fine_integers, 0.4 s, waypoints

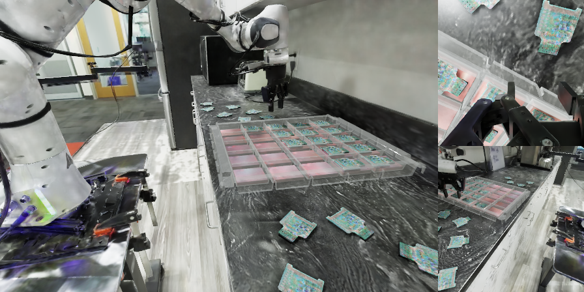R 719 241 70, 6 -5 -100, 90 44 3, 55. Camera 334 -521 324, 17 88 -45, 98 -21 -3
71878,24058,6950,16214,25974,-193,5499

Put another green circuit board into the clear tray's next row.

73227,28118,4388,18846,24217,-326,5528
